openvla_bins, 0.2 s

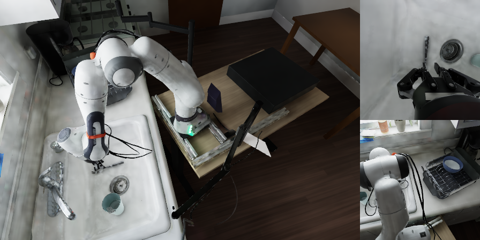R -439 252 1079, 13 56 82, 44 71 -55, 36. Camera 922, 0 -57 -82

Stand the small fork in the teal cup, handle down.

127 129 133 133 132 132 106
